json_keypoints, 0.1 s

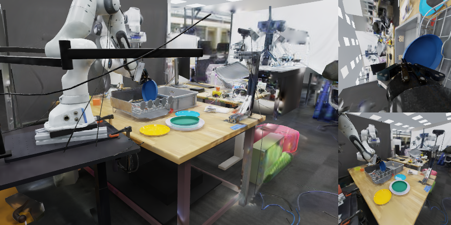R 607 382 238, 91 11 -39, -39 -6 -92, 2. Camera -220 -1120 476, 53 80 -28, 83 -56 0
{"arm": {"points": [497.0, 368.2, 285.3, 610.9, 382.6, 248.7, 602.3, 381.3, 228.0]}}

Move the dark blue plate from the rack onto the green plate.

{"arm": {"points": [507.6, 360.1, 363.5, 621.2, 374.2, 326.0, 613.3, 373.1, 307.2]}}
